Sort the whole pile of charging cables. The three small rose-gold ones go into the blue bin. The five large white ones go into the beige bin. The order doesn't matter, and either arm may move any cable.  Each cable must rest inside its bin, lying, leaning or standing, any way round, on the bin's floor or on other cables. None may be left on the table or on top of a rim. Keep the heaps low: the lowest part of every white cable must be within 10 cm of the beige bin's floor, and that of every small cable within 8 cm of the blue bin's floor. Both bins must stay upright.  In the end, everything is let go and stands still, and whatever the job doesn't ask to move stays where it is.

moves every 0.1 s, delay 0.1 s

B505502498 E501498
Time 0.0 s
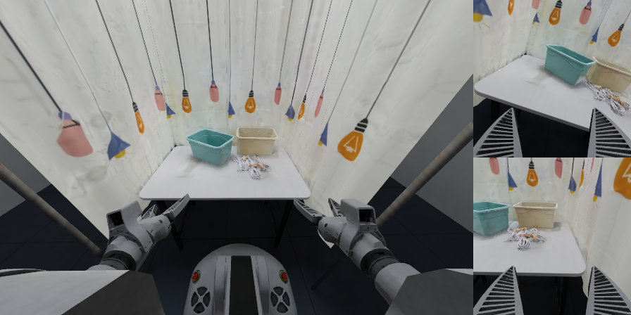C533 R570604334499536593600498502119e550563173 L440606335498536593595470513119e456563172 E500533

B509504498
B513506498
B517508497
B519510497
B520510497
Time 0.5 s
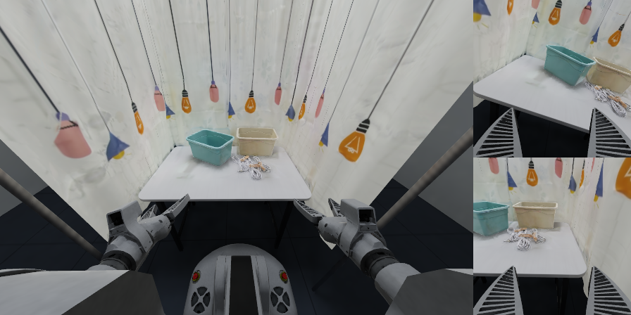C534 R569607330499537593600498502119e548566168 L438609331499536593595470513119e454566168 E500533

B520510497
B520510497
B520510497
B519511497
B519511497
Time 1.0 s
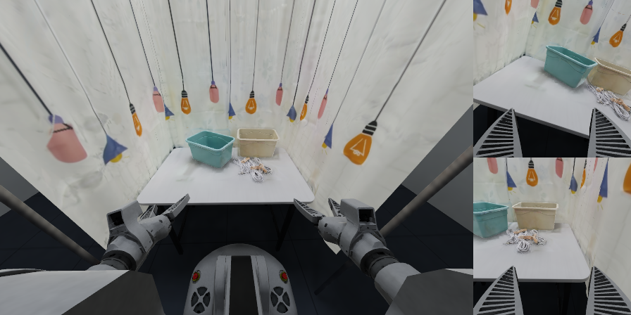C534 R573604337498536593600498503119e554563175 L442606336497536593594470515119e461563174 E500533

B519511497
B520511496
B520510496
B520510497
B520510497
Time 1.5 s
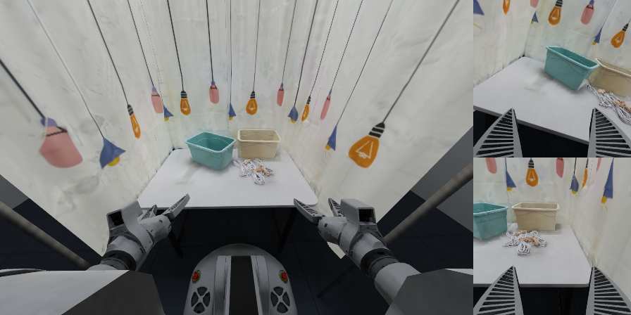C533 R571603337499536593600498502119e551562175 L440605338498536593595470513119e457563175 E500533

B520510497
B520510497
B520511497
B519511497
B519511497
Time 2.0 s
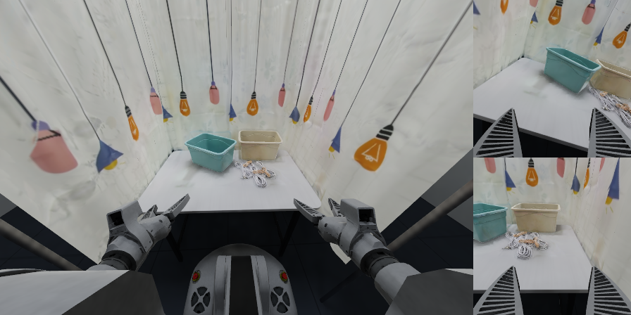C534 R571605338497536593600498504119e553564175 L440607336497536593594470515119e459564174 E500533

B519511497
B520510496
B520510496
B520510497
B520510497
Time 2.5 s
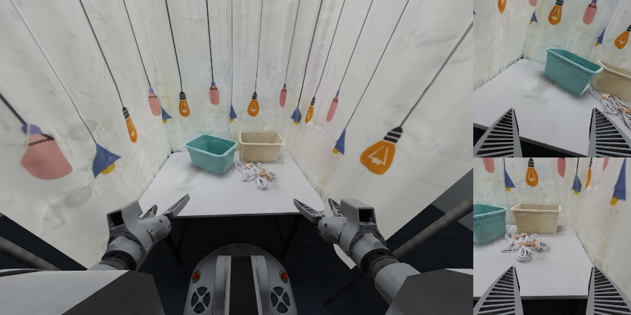C533 R570600336498536593600498503119e551559174 L439602335497536593594470514119e457559173 E500533

B519510497
B519511497
B519511497
B520511497
B520511497
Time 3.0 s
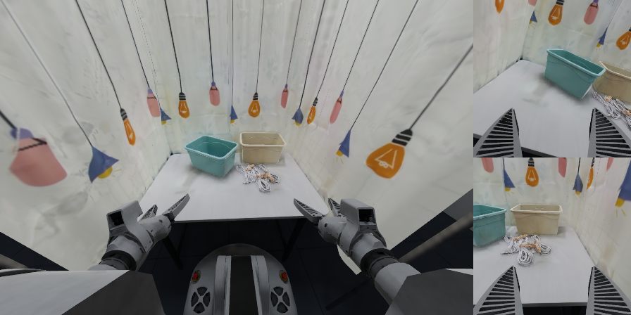C533 R571604336499536593600498502119e551563174 L440606337498536593595470514119e457563174 E500533

B520510497
B520510496
B520510496
B520510497
B520511497
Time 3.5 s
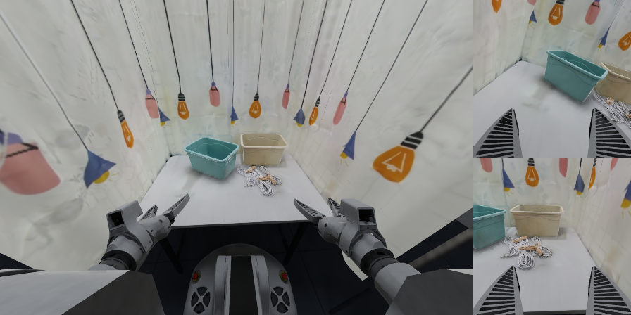C533 R570604335499536593600498502119e549563173 L439606336498536593595470513119e455564173 E500533

B519511497
B519511497
B519511497
B519510497
B520510496
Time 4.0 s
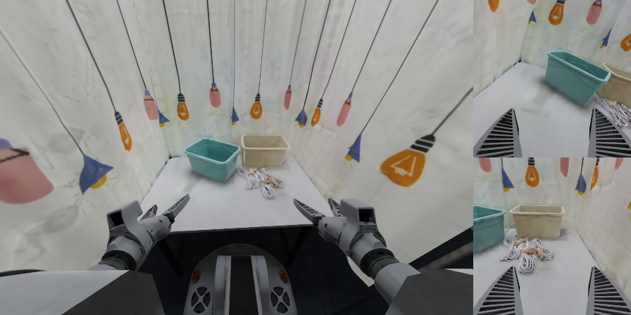C533 R568602338498536593600498503119e548561176 L437605338498536593594470514119e454562175 E500533

B520510497
B520510497
B520511497
B520511496
B520511497
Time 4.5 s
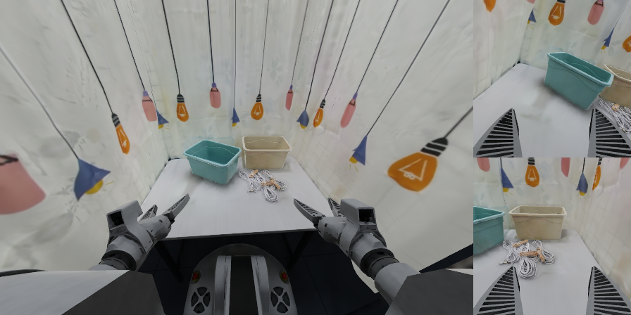C533 R572604336497536593600498504119e555563174 L442607334496536593594470515119e461564172 E500533

B520511497
B519510497
B519510497
B519510497
B519510497
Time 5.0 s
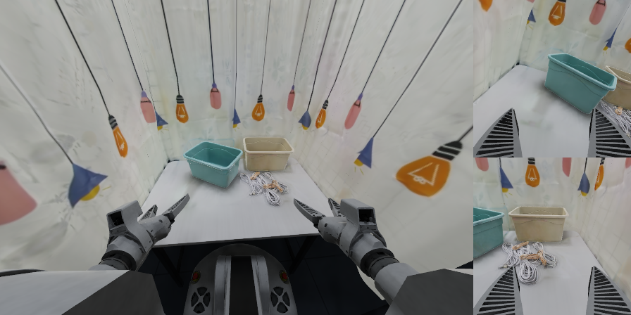C533 R568604341498536593600498503119e548563179 L437606341498536593594470514119e454564179 E500533

B520511497
B520511496
B520511496
B520511497
B519510497
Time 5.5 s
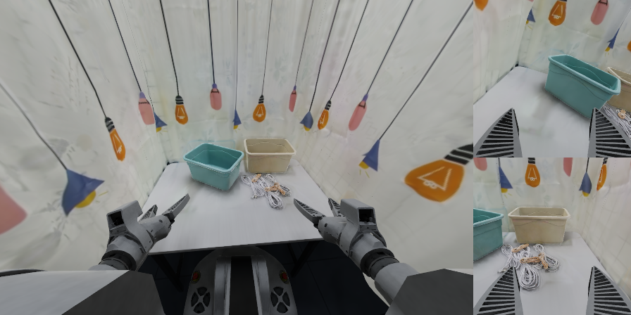C533 R572603336498536593600498504119e554562174 L441606335497536593594470515119e460563173 E500533

B519510497
B519510497
B520510497
B520511497
B520511497
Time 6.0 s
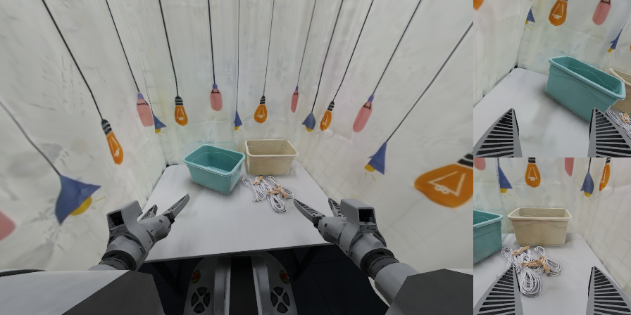C533 R571602338498536593600498503119e553561176 L441604337497536593594470514119e459561174 E500533

B520511497
B520511497
B519511496
B519510496
B519510497
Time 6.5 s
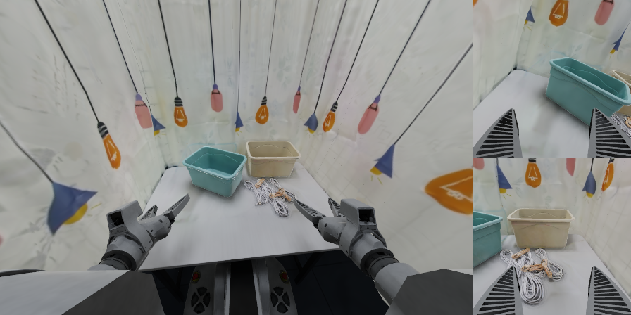C533 R571603344497536593600498504119e553562182 L441605342497536593594470515119e460562180 E500533

B519510497
B520510497
B520511497
B520511497
B520511497
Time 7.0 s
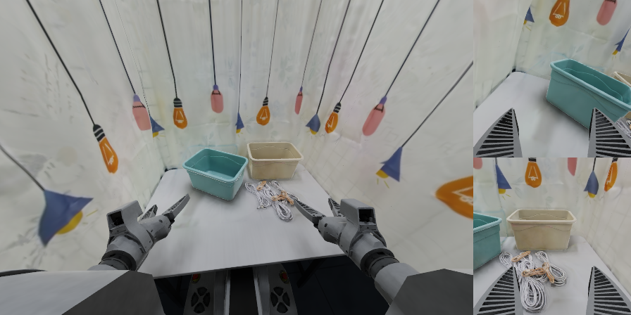C533 R571601334499536593600498502119e551560172 L440604334498536593595470514119e457561171 E500533

B519511497
B519510497
B519510497
B519510497
B520511497
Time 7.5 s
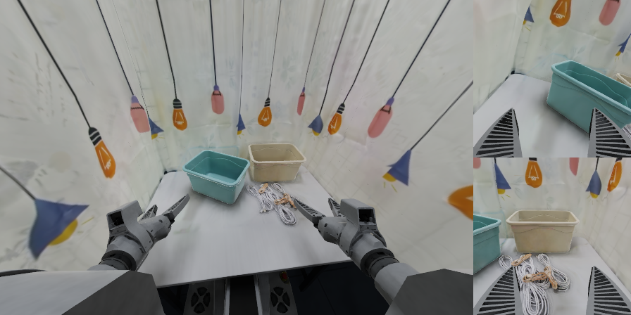C533 R574607335497536593600498504119e555566173 L443609334497536593594470515119e462566172 E500533

B520511497
B520511496
B520511496
B519510496
B519510497
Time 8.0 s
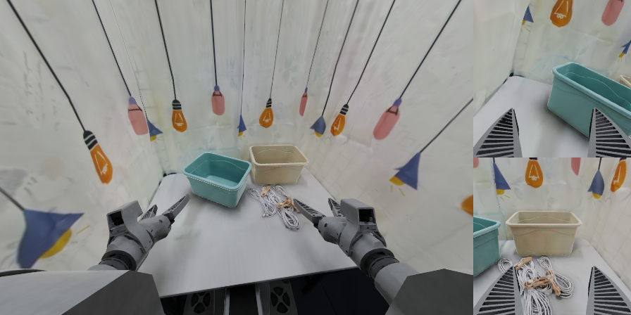C534 R572604336498536593600498503119e553563174 L441606335497536593594470515119e460563173 E500533

B519510497
B519511497
B520511497
B520511497
B515509498
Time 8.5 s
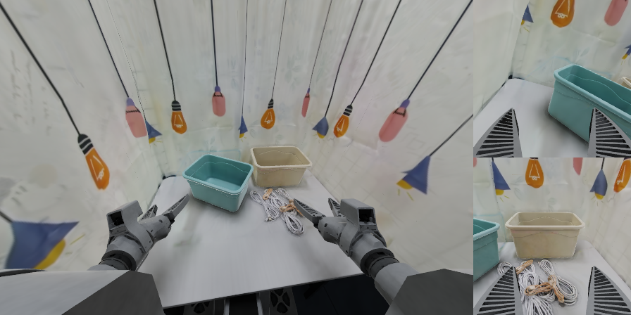C532 R569603339499536593600498502119e549562177 L438605340498536593595470514119e455562177 E500533

B511506498
B506504499
hold
hold
hold
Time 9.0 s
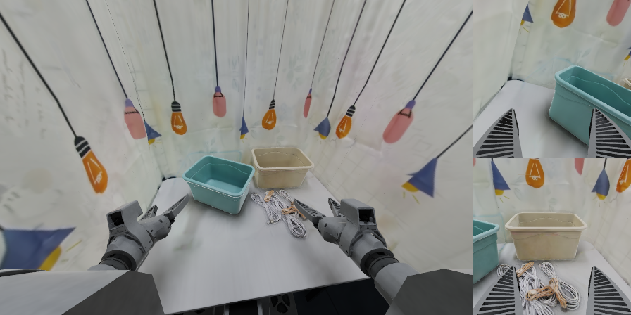C533 R572603334498536593600498503119e554563173 L441605334498536593594470514119e459562172 E500533

hold
R498501505500497493500
R495503509500495487500
R490505515500491480492
R488506520499489475492
R486505522498488473492
R487504522498487473500
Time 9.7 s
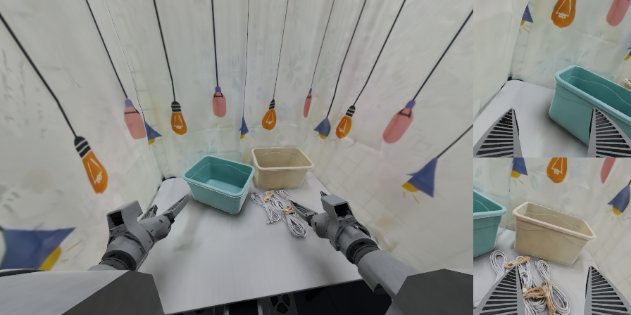C533 R569606340499539592593466515109e568571177 L441605334498536593594470514119e459562172 E500533

R487503522498487473492
R486504522498487473495
R488504522497487473493
R490503522496486473495
R492501524496486473492e554511578
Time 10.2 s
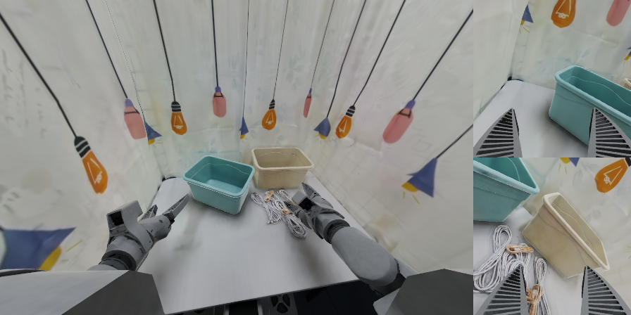C533 R562611349498546589561431538097e596583200 L441605334498536593594470514119e459562172 E500533

R493500525496486473494e547502585
R494499526496486474492
R498495528497486474494
R498494529496485475492
R496496528494485476494e501499542
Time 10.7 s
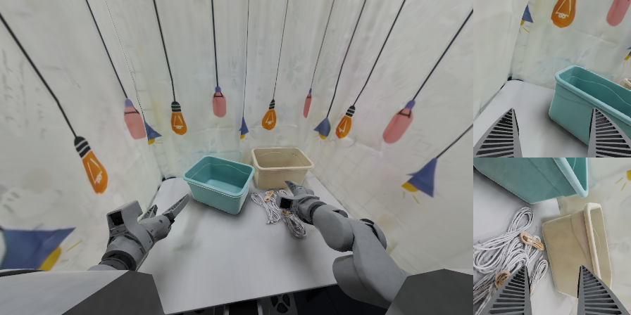C533 R556617357498558581513420558082e616583238 L441605334498536593594470514119e459562171 E500533

R493499524492483477491e496502533
R489507517490482478494
R489507516489482479491
R490507516488482480494
R498494524489482481491
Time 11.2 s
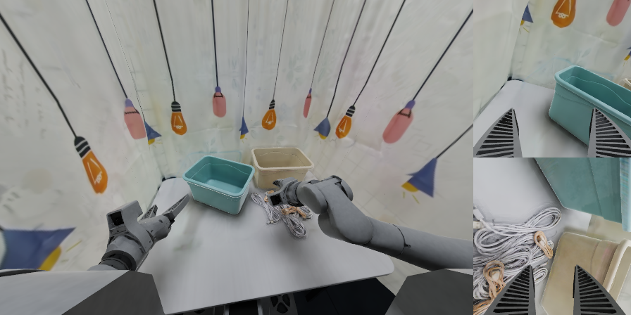C533 R550624363498574567464437569066e619577260 L441605334498536593594470514119e459563171 E500533

R499492527488481481494e508442567
R498492527485478482490e500449559
R496491526484478484493e493455554
R493491522484480490489
R493497514481481492493
